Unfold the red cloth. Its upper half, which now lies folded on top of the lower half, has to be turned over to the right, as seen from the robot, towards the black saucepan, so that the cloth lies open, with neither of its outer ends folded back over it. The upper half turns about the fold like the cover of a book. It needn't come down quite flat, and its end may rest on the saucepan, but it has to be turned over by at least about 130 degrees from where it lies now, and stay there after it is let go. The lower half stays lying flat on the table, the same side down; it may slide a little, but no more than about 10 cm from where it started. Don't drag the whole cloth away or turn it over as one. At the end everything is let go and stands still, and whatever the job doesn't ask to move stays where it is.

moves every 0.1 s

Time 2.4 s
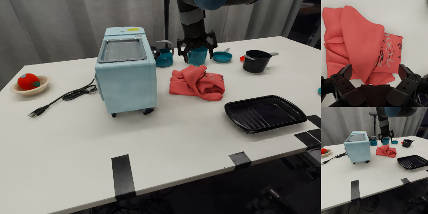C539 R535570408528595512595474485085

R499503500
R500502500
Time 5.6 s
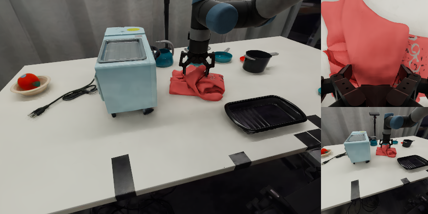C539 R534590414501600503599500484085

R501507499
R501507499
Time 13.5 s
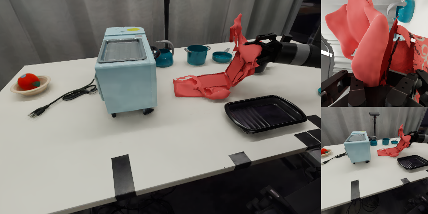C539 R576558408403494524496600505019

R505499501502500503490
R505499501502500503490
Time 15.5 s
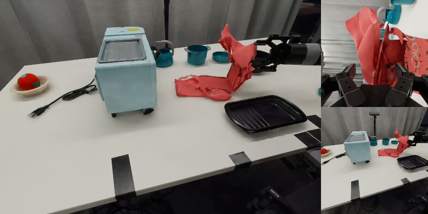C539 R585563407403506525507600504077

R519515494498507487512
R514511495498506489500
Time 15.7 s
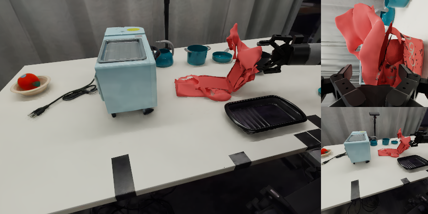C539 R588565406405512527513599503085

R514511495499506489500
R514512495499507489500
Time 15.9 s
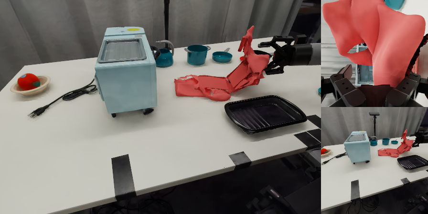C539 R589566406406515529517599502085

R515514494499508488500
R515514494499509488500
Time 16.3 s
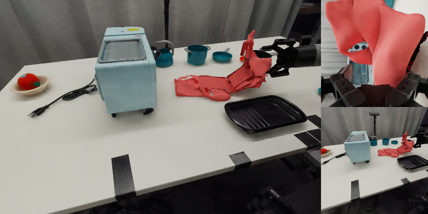C539 R593570405410526536528596499085

R515516491501510487500
R514514491501510488500
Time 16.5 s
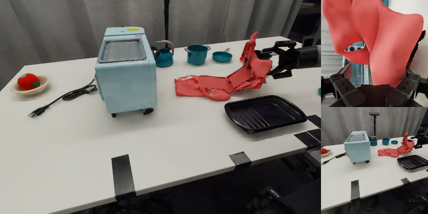C539 R595572404413531539533594499085

R513514489501510488500
R513514488501509488500
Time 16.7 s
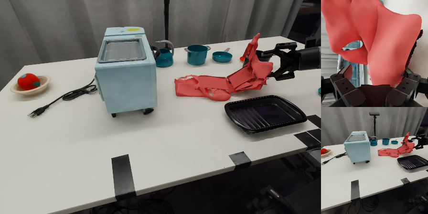C539 R596574403416534542536593498085

R512515486501509487500
R512515485502509487500
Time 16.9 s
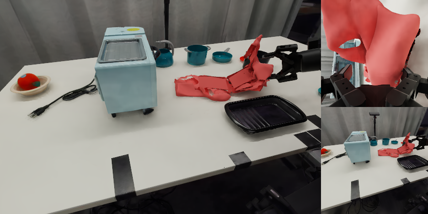C539 R598576401420539546542591496085

R509512488501507490500
R508509485501506490500
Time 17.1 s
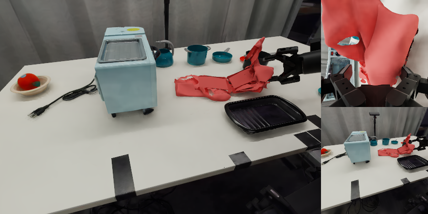C539 R599578400423542548546589496085

R507507483500505490500
R506506479500504488500
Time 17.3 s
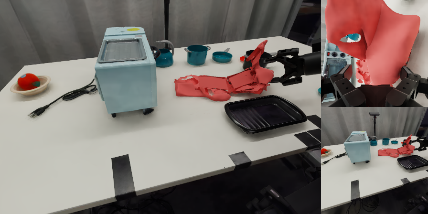C539 R600579398426546550550586495085

R506506477500504487500
R505505479500503488500
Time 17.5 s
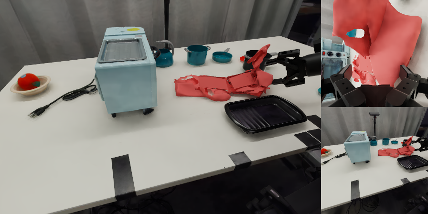C539 R601580396430549551554584494085

R503501479499502488500
R502498478498501488500
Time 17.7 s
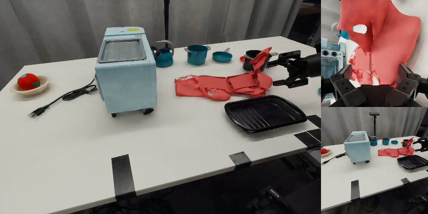C539 R601580394433553552559581493085

R501495477497500488500
R500493477496500487500
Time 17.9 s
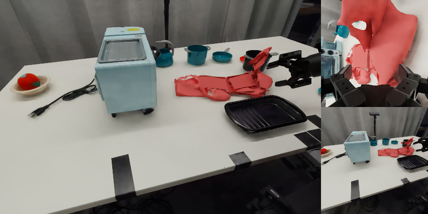C539 R602580391436557551563578492085

R500493478496500488500
R497487481495499484500
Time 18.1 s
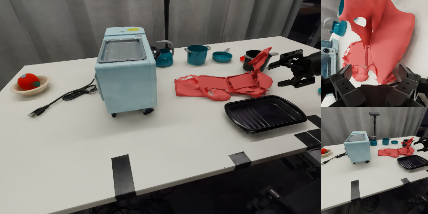C539 R602579389439561550567574491085

R494482484493498479500
R489473488491497475500
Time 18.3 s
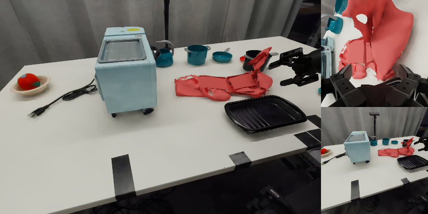C539 R602577387443567548572568490085

R484466491490497472500
R487470495492497478500
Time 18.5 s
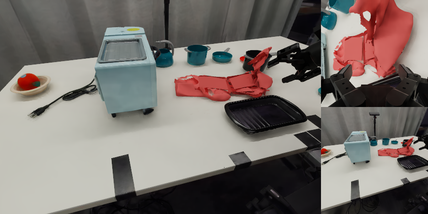C539 R600574386451575544580559488085

R490477497494498485500
R494485498497499491500
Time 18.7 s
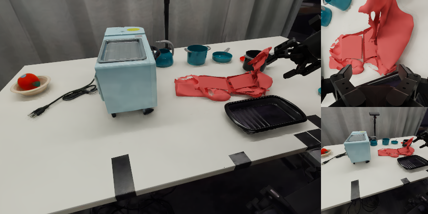C539 R599570385456580541584553487085

R496492499499500496500
R498496499
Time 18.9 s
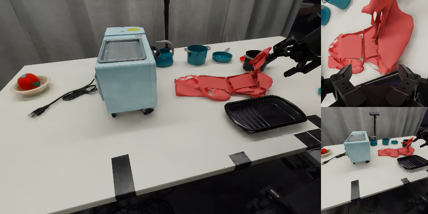C539 R598569385458581540585551487085

R498497499
R499498499
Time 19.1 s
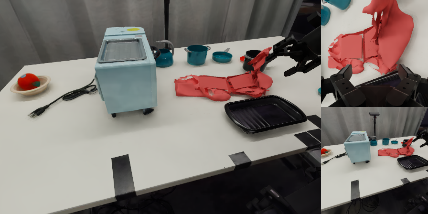C539 R598569385458581541586550487085

hold
hold
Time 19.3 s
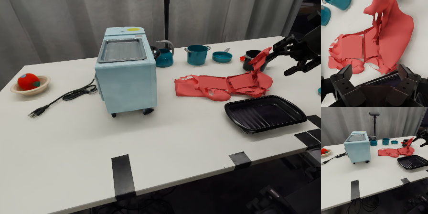C539 R598569385459581541586550487085

hold
hold
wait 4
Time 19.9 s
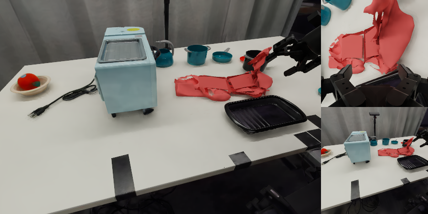C539 R598569385458581541585550487085

R497501505497498493460
R493500509494496487460
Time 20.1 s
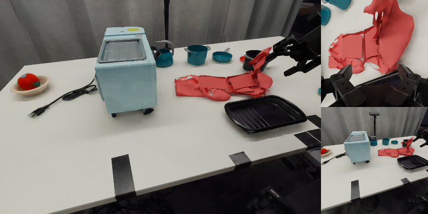C539 R598569385459582540586549487085

R492500510494496485460
R490499513493495483490
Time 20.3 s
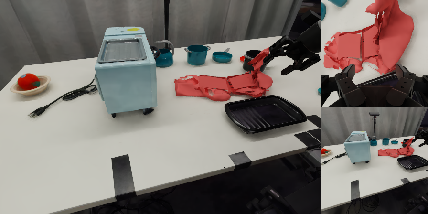C539 R597569386464586537589543487068

R489499516493495481460
R489499517493496481460
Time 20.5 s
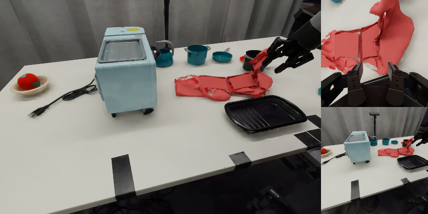C539 R596569388470589534592536488046

R489499519492496481460
R489499520492497480460
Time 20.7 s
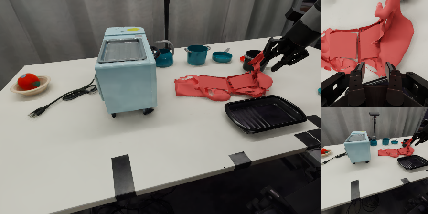C539 R594569390476592531595528489033

R489499521492497480461
R491499517494498484473
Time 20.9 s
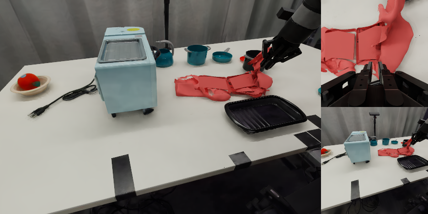C539 R593569392483595527597520489009

R491499517494499485488
R490499517495499485494
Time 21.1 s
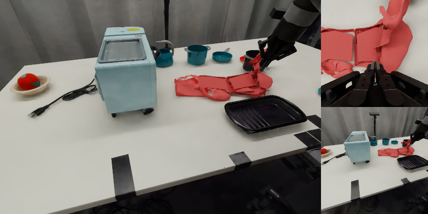C539 R592569394489596525598514489002

R489500519494500484500
R490500518495500485500
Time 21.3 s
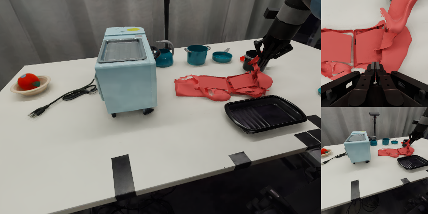C539 R591569396495597522599507489001

R490500519495500485500
R491500521495500486499
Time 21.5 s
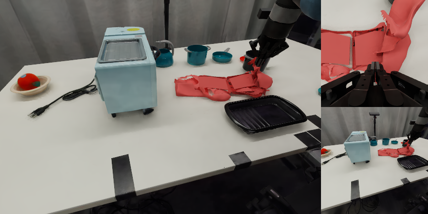C539 R590569398501598520599501489001

R492501522494500486499
R492501523494500485499
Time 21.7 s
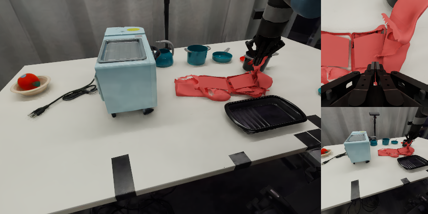C539 R589570401507598518599495489001

R494501519495500488499
R497501520496500490499
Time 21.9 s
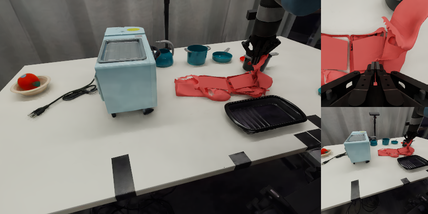C539 R588570403512598515599489489001

R499501520496500491499
R502501522496500492499
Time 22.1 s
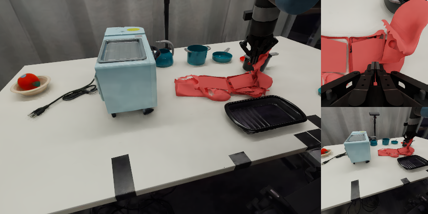C539 R588570405516598514598486489001

R503501524496501492499
R504501525496501492499
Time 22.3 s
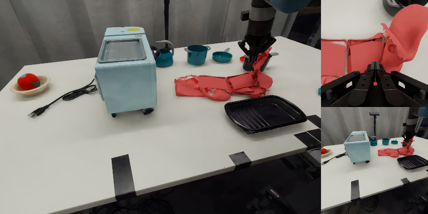C539 R589570407518598512598483490001

R504502525496501492499
R504502523497501493499
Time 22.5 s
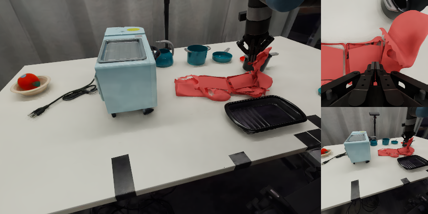C539 R589571411522597510597479489001

R508502519498500495499
R512502517498500496499
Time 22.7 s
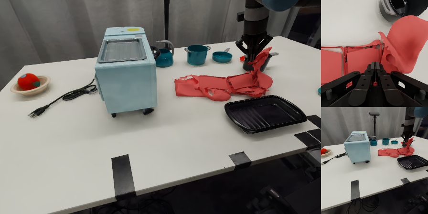C539 R590571413524597509597477489001

R516502514
R519502513
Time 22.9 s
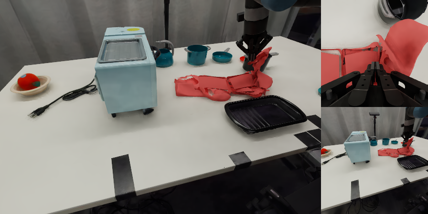C539 R592571414525596509596476490001

R521502513
R522502512
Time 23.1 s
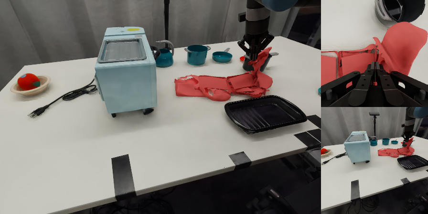C539 R594572416526596508596475490001

R519502511
R520502507
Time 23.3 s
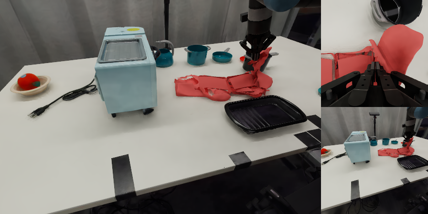C539 R596572417526596508596475490001

R521502504
R522503502
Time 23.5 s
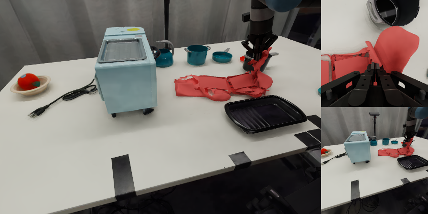C539 R599572417526596508596475490001

R523504500
R524504498
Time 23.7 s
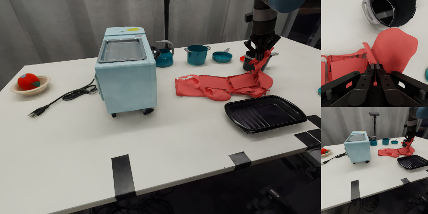C539 R602573417526596508596475490001

R524504498
R523504497
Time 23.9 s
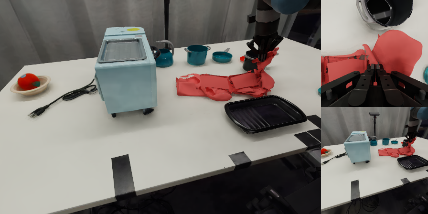C539 R604573417526596508596475490001

R519502498
R517502498
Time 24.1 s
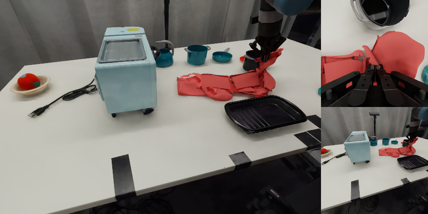C539 R607574417526596508596475490001

R516502498
R515502498
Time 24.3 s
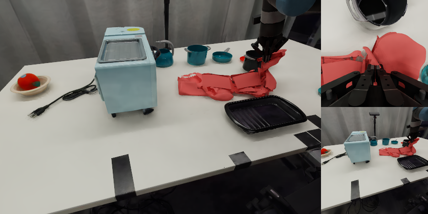C539 R608574417526596508596475490001

R514502498
R513502498
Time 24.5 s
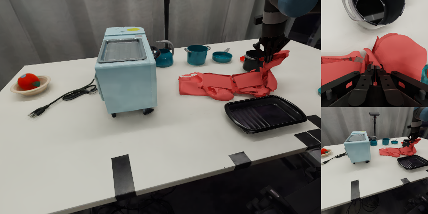C539 R611575416526596508596475490001

R512501498
R511501498
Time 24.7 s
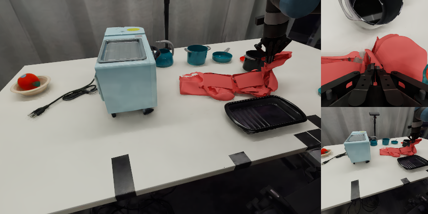C539 R612575416526596508596475490001

R510501498
R509501498
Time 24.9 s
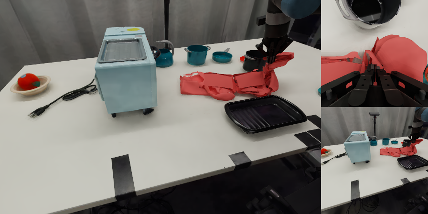C539 R613575416526596508596475490001

R508501498
R507501498
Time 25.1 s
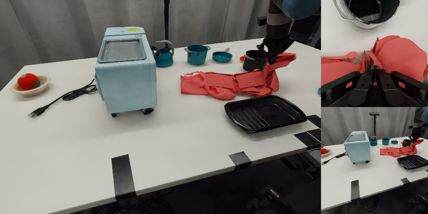C539 R614576416526596508596475490001

R507500499
R506500499
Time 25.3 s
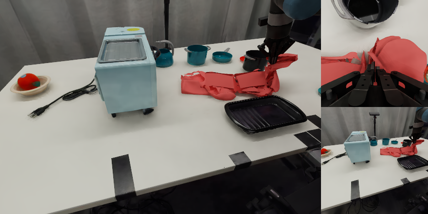C539 R615576416526596508596475490001

R505500499
R505500499
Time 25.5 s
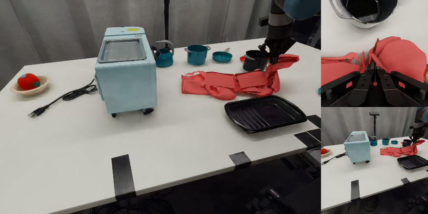C539 R616576415526596508596475490001

R504500499
R504500499
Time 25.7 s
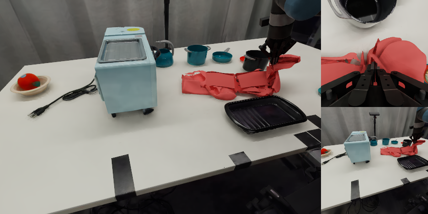C539 R616576415526596508596475490001

R504500499
R504499499
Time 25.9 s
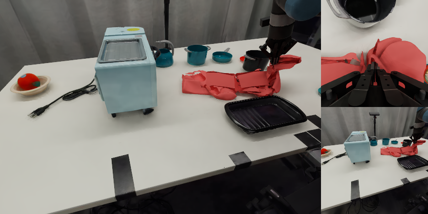C539 R617576415526596508596475490001

R504499499
R504499499
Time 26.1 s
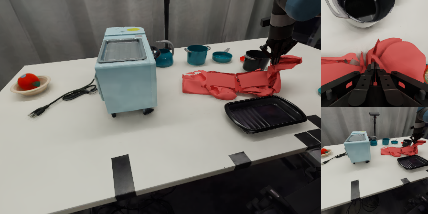C539 R617576415526596508596475490001

R504499500
R504499500
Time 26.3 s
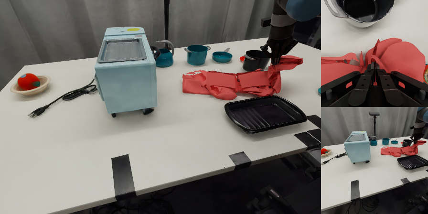C539 R618577415526596508596475490001

R504499500
R503499500
